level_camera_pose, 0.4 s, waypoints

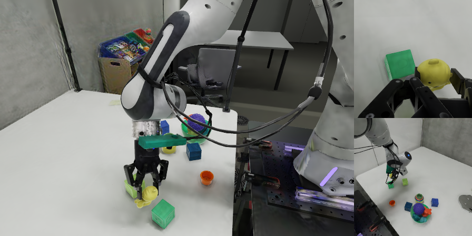R -87 515 379, 3 82 -57, -80 -32 -50, 51. Camera 640, 0 54 84, 100 0 0
R478629345503582443420468450051

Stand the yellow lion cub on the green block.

R488623345500556417417454469012
